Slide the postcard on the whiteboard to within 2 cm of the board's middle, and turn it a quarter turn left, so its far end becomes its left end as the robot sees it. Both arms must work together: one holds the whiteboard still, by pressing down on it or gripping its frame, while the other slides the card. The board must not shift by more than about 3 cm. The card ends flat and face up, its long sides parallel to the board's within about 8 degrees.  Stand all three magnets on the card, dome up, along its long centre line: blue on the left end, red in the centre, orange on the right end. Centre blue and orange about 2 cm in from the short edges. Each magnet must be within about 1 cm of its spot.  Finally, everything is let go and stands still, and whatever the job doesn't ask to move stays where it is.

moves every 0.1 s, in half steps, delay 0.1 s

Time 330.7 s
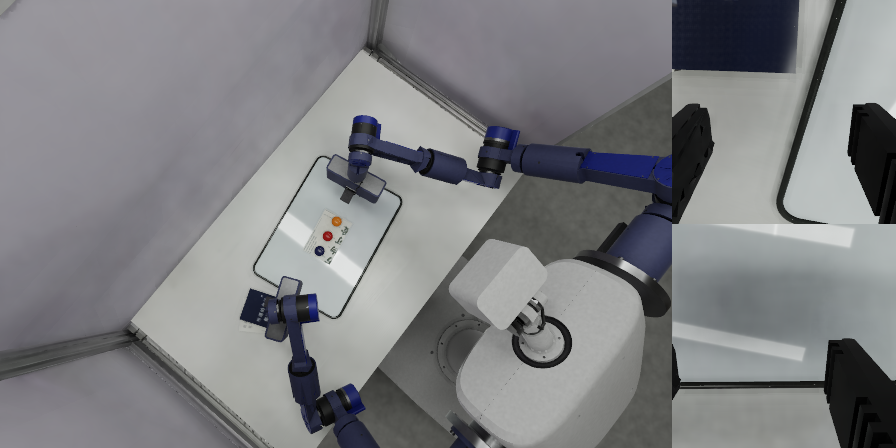C581 R517794326500600500413500549041e596754324 L469795239500600499527500596040e490776175

R560500597
R539502561
R520502532
R508500511
R503500504
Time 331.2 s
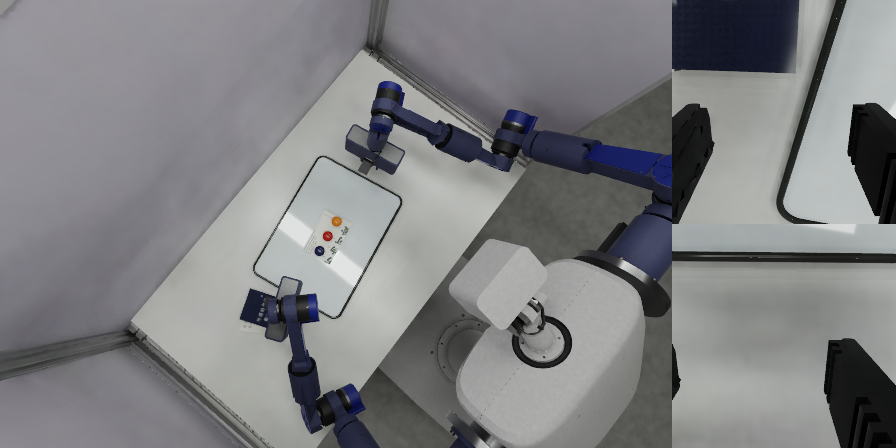C581 R525795340500600500413500550041e604757334 L469795239500600499527500596040e490776175

hold
hold
hold
hold
hold
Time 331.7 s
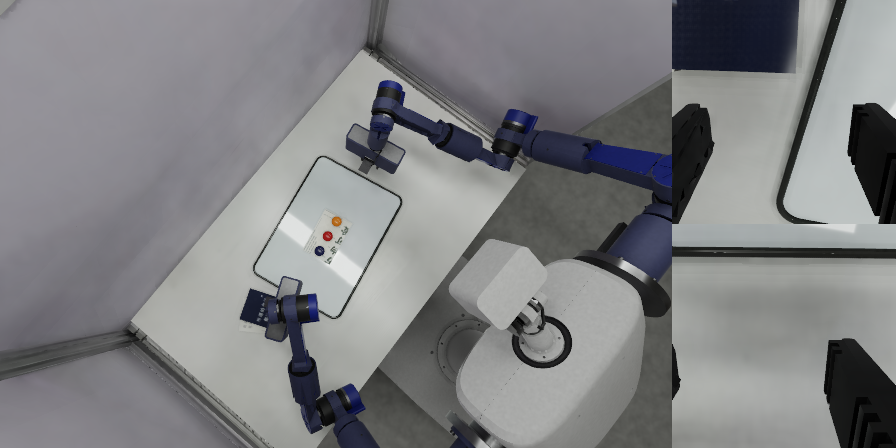C581 R525795340500600500413500550041e605757334 L469795239500600499527500596040e490776175

hold
hold
hold
hold
hold
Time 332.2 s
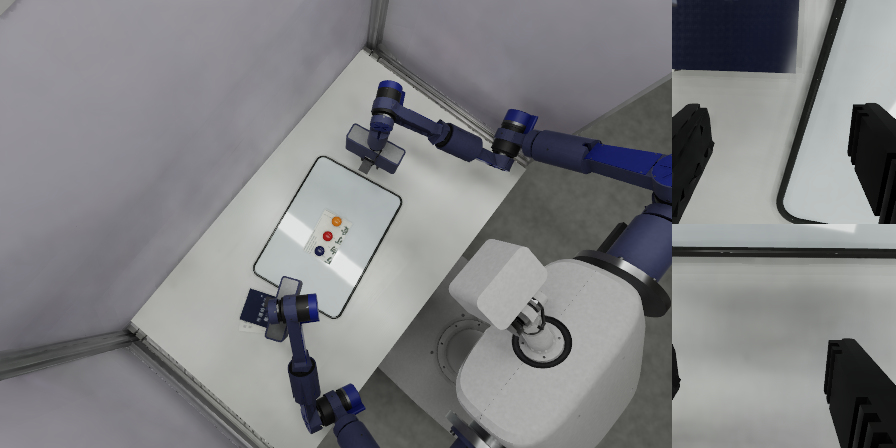C581 R525795340500600500413500550041e605757334 L469795239500600499527500596040e490776175

hold
hold
hold
hold
hold
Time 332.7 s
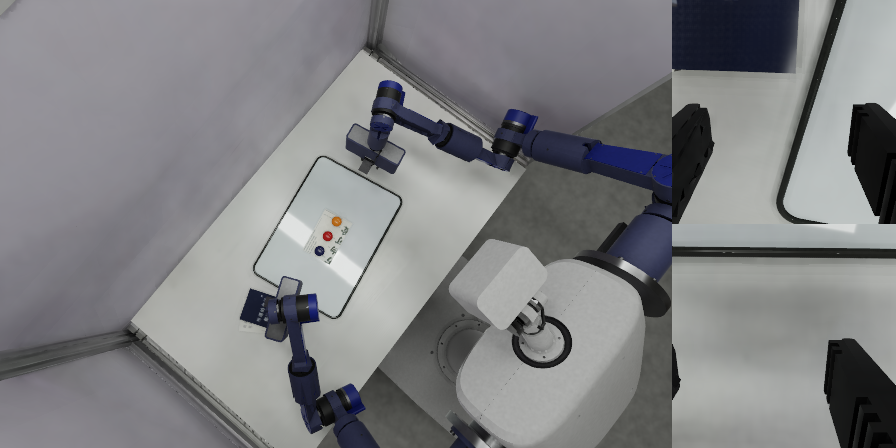C581 R525795340500600500413500550041e605757334 L469795239500600499527500596040e490776175

done
